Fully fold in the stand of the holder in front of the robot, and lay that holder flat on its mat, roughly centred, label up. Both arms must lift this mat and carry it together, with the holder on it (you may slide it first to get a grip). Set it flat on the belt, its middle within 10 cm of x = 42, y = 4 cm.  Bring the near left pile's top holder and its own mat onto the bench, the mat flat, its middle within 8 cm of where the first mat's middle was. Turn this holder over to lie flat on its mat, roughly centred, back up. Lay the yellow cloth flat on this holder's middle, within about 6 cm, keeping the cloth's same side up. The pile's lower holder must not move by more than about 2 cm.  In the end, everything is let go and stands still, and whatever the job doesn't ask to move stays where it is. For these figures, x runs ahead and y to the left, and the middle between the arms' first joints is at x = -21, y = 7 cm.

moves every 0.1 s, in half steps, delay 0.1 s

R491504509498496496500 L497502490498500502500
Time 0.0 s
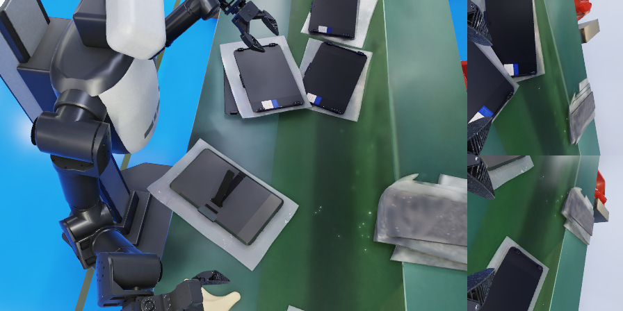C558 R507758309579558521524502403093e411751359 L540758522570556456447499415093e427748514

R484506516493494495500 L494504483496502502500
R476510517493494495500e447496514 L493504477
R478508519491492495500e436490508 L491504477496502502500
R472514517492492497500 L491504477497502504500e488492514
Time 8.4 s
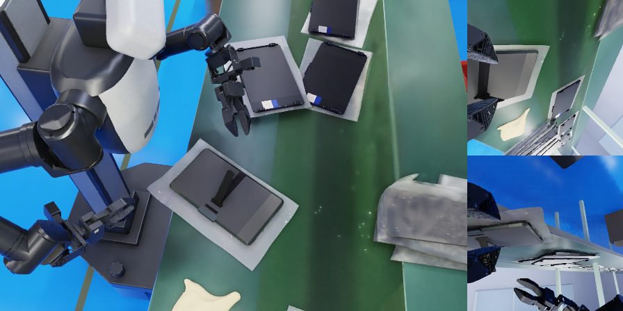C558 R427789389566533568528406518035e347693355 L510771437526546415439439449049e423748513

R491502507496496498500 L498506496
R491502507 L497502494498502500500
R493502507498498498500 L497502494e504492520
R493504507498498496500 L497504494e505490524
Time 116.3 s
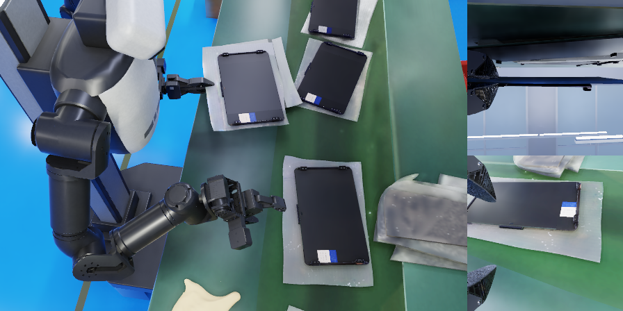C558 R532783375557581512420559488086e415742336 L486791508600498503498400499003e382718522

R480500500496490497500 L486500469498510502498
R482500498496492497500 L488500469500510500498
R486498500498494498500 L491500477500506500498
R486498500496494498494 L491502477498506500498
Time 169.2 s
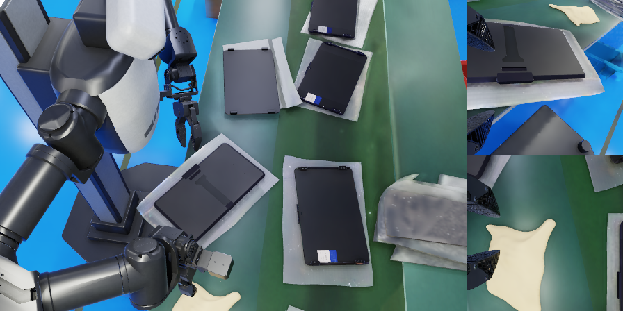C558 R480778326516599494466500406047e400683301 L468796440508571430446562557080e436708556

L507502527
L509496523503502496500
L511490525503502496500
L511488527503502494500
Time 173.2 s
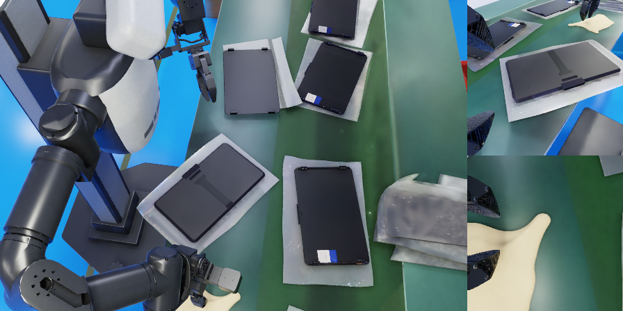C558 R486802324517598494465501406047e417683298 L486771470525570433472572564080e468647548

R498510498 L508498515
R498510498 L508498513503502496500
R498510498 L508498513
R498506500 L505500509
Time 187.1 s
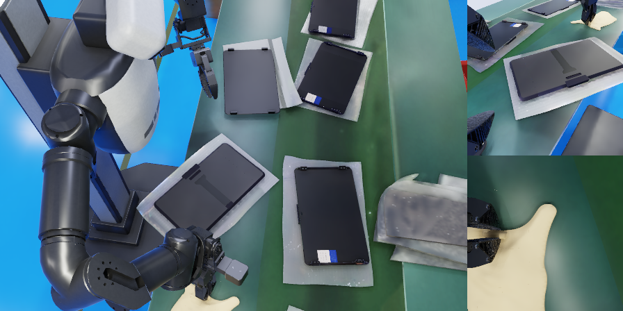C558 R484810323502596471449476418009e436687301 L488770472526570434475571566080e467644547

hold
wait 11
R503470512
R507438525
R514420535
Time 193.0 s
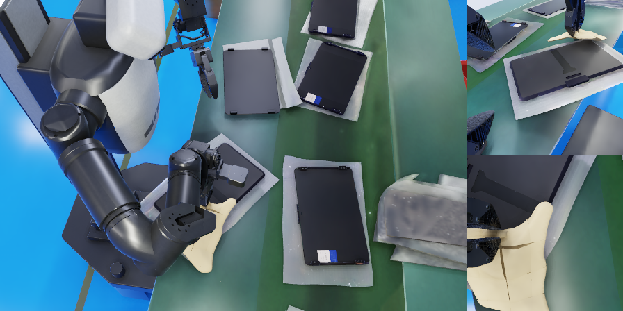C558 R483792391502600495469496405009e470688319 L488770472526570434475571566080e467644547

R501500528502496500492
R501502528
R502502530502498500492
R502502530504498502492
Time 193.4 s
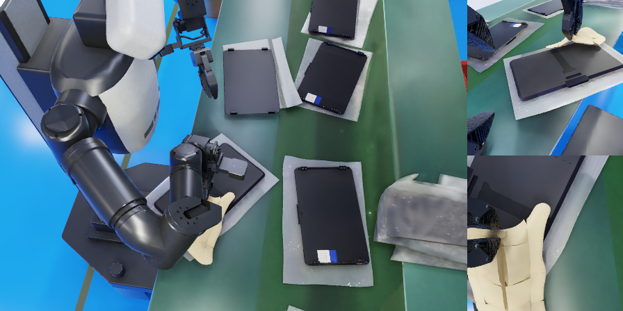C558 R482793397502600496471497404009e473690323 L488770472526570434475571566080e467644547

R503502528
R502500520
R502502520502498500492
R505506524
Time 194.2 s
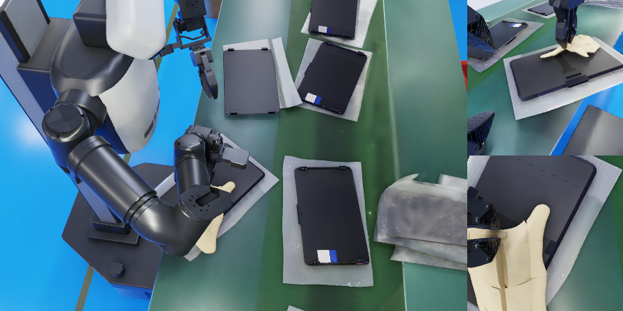C558 R484795409502600499473499404009e479694331 L488770472526570434475571566080e467644547

R504506518
R507508521
R507510525
R509510525
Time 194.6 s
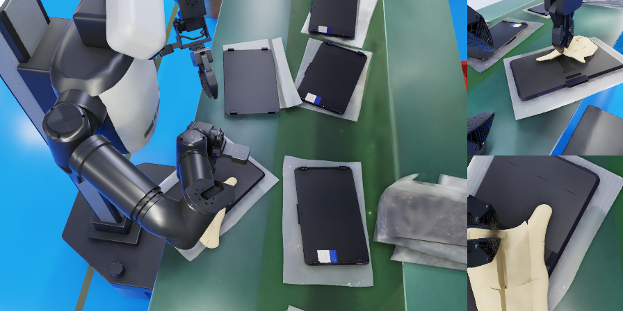C558 R485797413502600499473500404009e481696335 L488770472526570434475571566080e467644547

R507508521
R506508519
R506510519
R508508519
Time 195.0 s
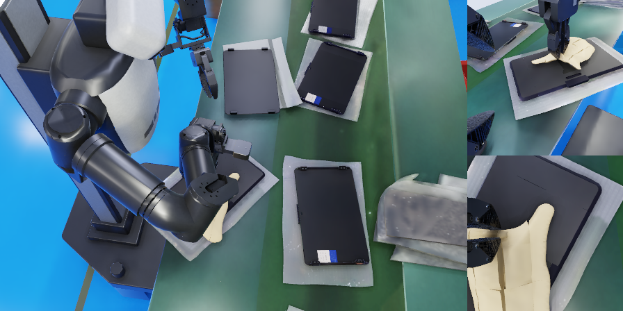C558 R486799417502600499473499404009e483698339 L488770472526570434475571566080e467644547

R508508517
R508506515
R506506513
R505504511
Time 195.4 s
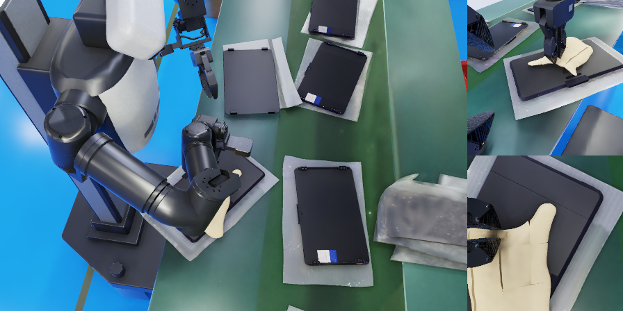C558 R487801421501600499473499404009e484700343 L488770472526570434475571566080e467644547

R503504512
R503504512
R505504509
R505502507
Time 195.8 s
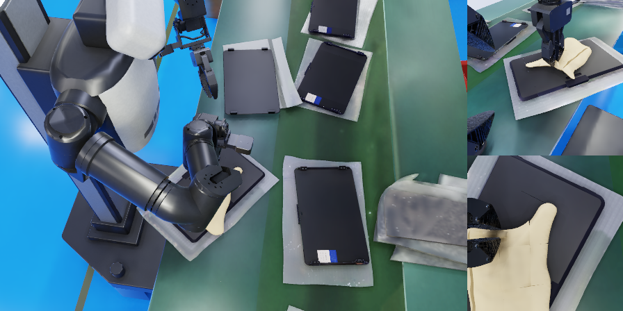C558 R487802423501600499473499404009e485701345 L488770472526570434475571566080e467644547

R505502507
R503502510
R503502510
R503502510
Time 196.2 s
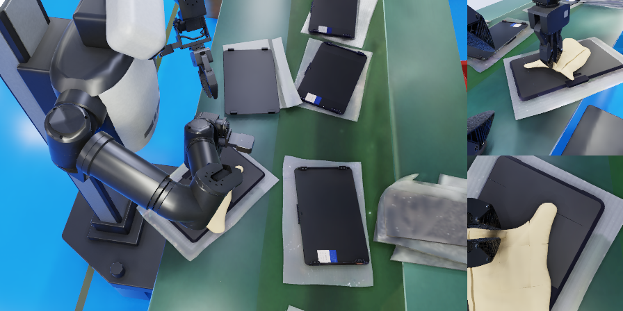C558 R488802424502600499473499404009e485702347 L488770472526570434475571566080e467644547

R505502507
R505502507
R503502508
R503504508e496512500
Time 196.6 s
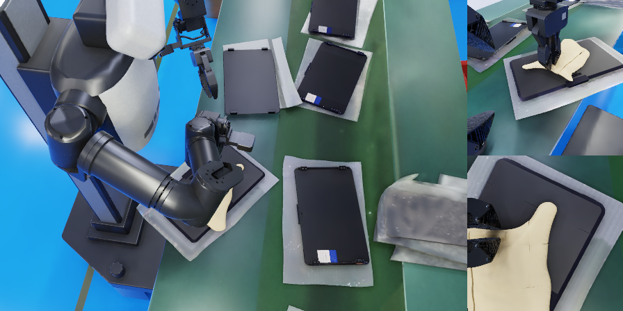C558 R488803426502600499473499404009e485703348 L488770472526570434475571566080e467644547

R503504508e496512500
R501502506
hold
hold
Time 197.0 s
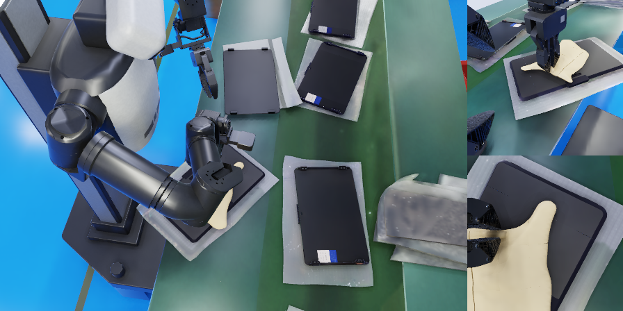C558 R489804427501600499473500404009e485704349 L488770472526570434475571566080e467644547

hold
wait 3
R502500500502500500519
R502500500502500500519
R502500500500500500515
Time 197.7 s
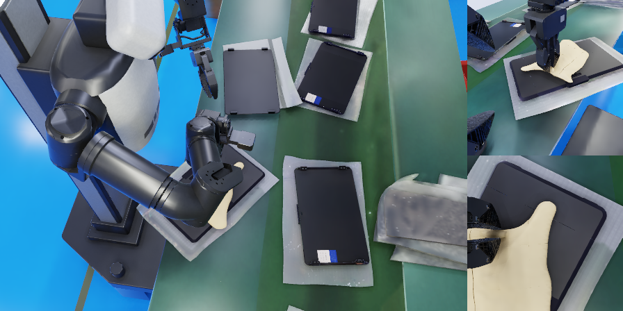C558 R489804427502600499473500404021e485704349 L488770472526570434475571566080e467644547

R500500502500500500506
hold
hold
hold
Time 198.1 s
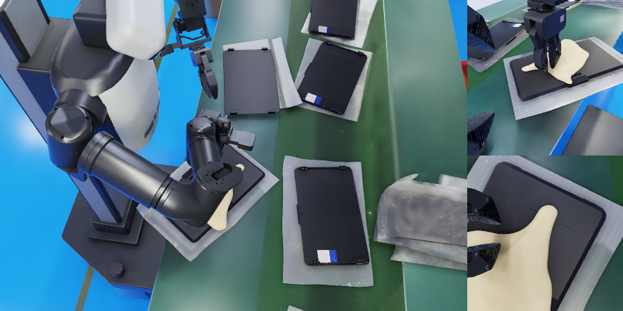C558 R489804427502600499473500404026e485704349 L488770472526570434475571566080e467644547

hold
R505470493500498500510
R510440487500498500510
R521426477503488492516
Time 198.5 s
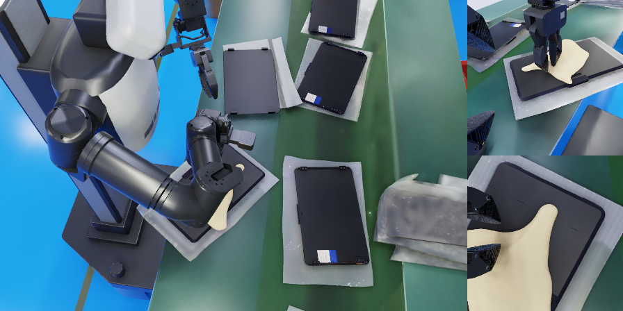C558 R490796425502600500475500403035e485699345 L488770472526570434475571566080e467644547

R522430467504476485511
R521444457502472484511
R521456457502470484506
R519460457502470484507
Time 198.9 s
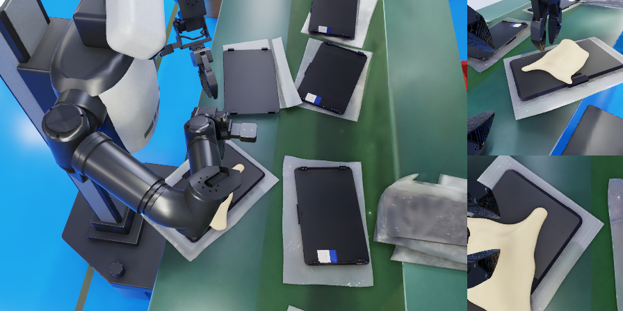C558 R494787419511599503493504400046e483690336 L488770472526570434475571566080e467644547

R519460455502470482505
R519460455502470482507
R517462456502470484505
R519462457504470483508
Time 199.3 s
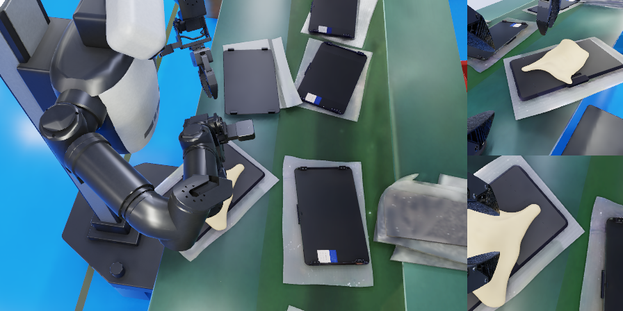C558 R497779410522597509516505401053e477680326 L488770472526570434475571566080e467644547

R519460457504470483506
R519460455502470482508e450448454
R521460455502470482505e444452456
R519460455502470484507
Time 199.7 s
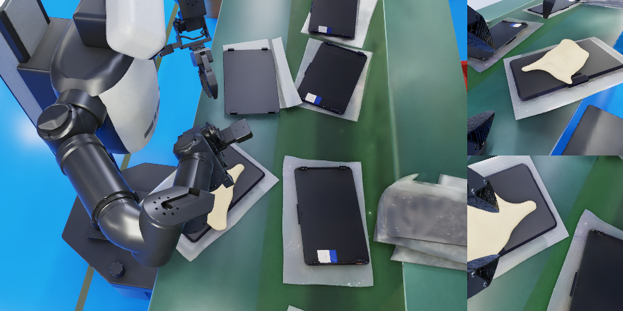C558 R500771402531593518539505408062e466671316 L488770472526570434475571566080e467644547

R521460455502472484505
R521460457502472482507
R519460457504472481505
R511474475503484490500
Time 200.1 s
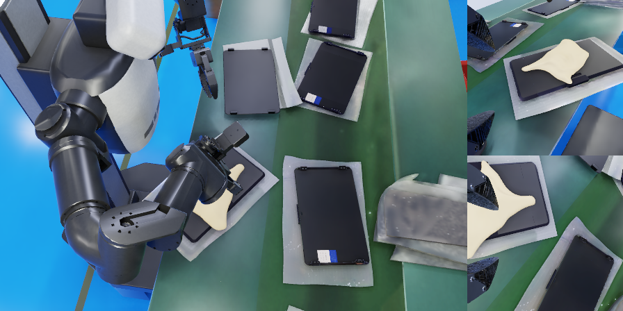C558 R504763394537589527558501419069e455666308 L488770472526570434475571566080e467644547

R505490491
hold
hold
hold
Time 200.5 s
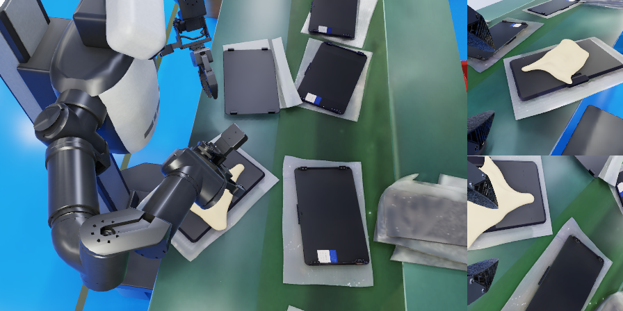C558 R505762393538588528559500419070e451666306 L488770472526570434475571566080e467644547

hold
hold
hold
hold
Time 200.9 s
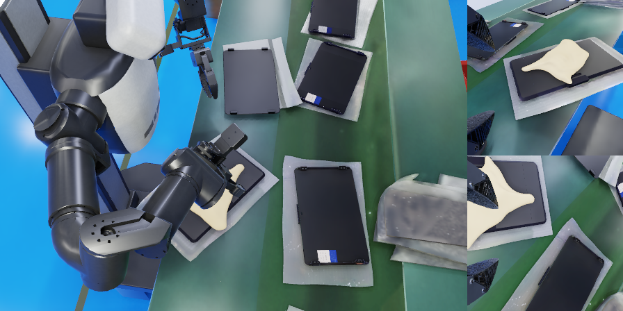C558 R505762393538588528559500419070e451666306 L488770472526570434475571566080e467644547

hold
hold
hold
hold
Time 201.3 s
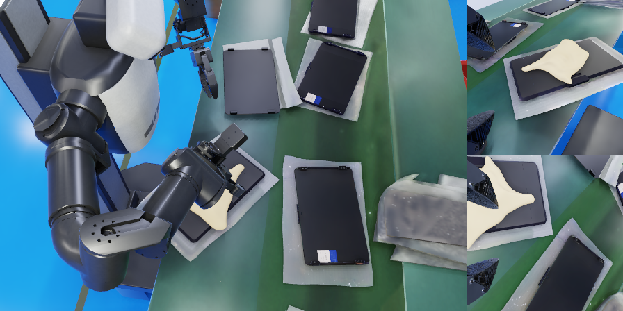C558 R505762393538588528559500420070e451666306 L488770472526570434475571566080e467644547

hold
hold
hold
hold
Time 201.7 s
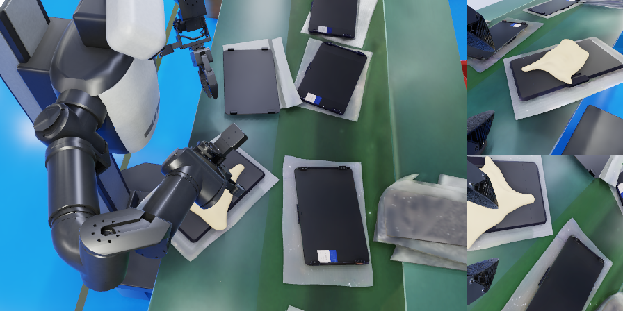C558 R505762393538588528559500420070e451666306 L488770472526570434475571566080e467644547

done
